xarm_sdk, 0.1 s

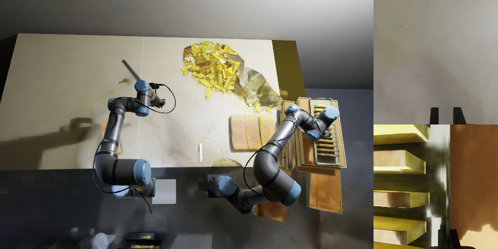R 344 -898 292, -3 -29 -96, 9 95 -29, 5. L 530 99 204, 1 -28 -96, -1 -96 28, 17. Camera -4 1 1566, 28 -6 -96, -2 -100 6
right.set_servo_cartesian([344.3, -898.0, 292.3, -163.0, -0.1, 174.6])
right.set_gripper_position(51)
left.set_servo_cartesian([529.6, 98.9, 204.1, 163.8, -0.5, -0.3])
left.set_gripper_position(167)

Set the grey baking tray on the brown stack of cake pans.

right.set_servo_cartesian([344.3, -897.6, 291.7, -162.7, 0.2, 174.6])
right.set_gripper_position(18)
left.set_servo_cartesian([529.6, 99.0, 204.2, 163.7, -0.6, -0.4])
left.set_gripper_position(161)
